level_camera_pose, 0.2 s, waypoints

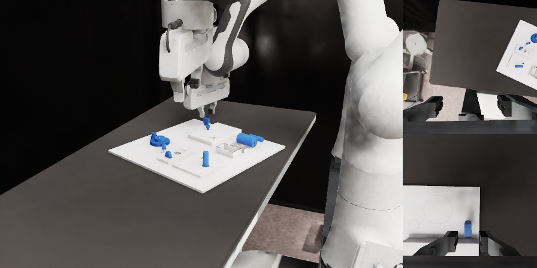R 18 476 1411, 0 100 0, 65 0 76, 30. L -25 214 772, -1 100 -1, 27 1 96, 78. Camera 530, 0 37 93, 100 0 0
R505619603500600500565500576030 L494554443499600499527501596078

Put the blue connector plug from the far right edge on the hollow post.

R504620603500600500565500576032
